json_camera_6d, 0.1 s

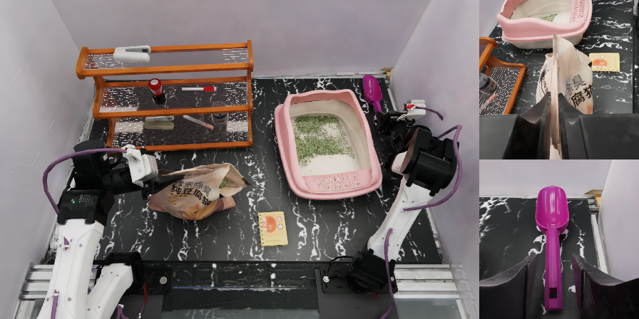R 503 -159 1102, -6 -87 49, 100 -5 3, 43. L -145 36 760, 94 -18 30, 27 92 -29, 7. Camera 934, -1 -51 -86
{"right": {"position": [0.503, -0.159, 1.102], "rotation": [0.001, -0.494, -0.870, 0.998, -0.049, 0.029], "gripper": 0.043}, "left": {"position": [-0.145, 0.036, 0.760], "rotation": [0.223, -0.354, -0.909, 0.268, 0.918, -0.292], "gripper": 0.007}}

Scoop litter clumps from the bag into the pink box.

{"right": {"position": [0.498, -0.163, 1.125], "rotation": [0.001, -0.493, -0.870, 0.996, -0.078, 0.045], "gripper": 0.042}, "left": {"position": [-0.141, 0.034, 0.746], "rotation": [0.204, -0.347, -0.916, 0.242, 0.924, -0.296], "gripper": 0.000}}
